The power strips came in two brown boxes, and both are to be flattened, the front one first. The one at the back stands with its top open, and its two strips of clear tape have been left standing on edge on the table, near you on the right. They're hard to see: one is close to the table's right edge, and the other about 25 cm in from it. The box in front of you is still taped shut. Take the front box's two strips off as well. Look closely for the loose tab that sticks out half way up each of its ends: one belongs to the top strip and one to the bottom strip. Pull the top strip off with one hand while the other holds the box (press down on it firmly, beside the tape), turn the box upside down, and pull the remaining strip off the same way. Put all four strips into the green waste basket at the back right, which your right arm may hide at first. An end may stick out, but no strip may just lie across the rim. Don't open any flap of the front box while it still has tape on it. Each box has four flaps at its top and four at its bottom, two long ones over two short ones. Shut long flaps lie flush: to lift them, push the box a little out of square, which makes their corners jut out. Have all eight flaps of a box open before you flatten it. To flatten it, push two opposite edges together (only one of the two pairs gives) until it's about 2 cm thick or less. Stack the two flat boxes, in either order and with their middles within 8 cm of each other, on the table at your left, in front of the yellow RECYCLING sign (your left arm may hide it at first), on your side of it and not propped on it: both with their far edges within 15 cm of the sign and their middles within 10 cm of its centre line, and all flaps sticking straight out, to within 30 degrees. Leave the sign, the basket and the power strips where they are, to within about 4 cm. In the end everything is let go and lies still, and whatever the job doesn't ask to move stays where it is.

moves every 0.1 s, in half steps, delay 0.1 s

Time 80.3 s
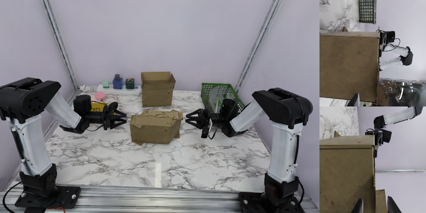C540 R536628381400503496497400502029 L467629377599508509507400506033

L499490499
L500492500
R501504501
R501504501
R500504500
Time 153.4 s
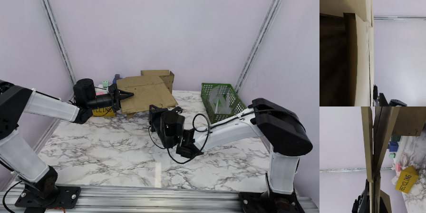C540 R494605375466502594498600498006 L476604389591504542501400506010

R492488503 L495496509
R492488503 L495496509
R492488503 L496498507
R492490503 L475502504
R493490502 L453508501
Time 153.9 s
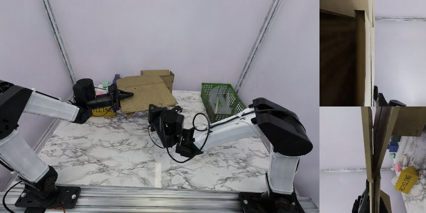C540 R494605375466502594500600498006 L475603390591503542501400505010

R494494500 L429510490
L411514483
R506504500 L407518482497492503500
R511504502 L425520498495486503500
R514506502499508499495 L432522507495484503500
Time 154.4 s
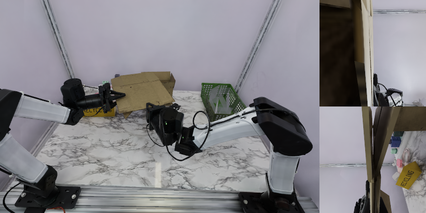C540 R491603374460501592499600499006 L466601383594500535500400502011

R516508503499508499495 L437526511492482503500
R514510502500508497495 L434530514492480503500
R511506502 L437532517492478503500
R506504500 L444536518489478504500
R501504499 L450540520486478504500
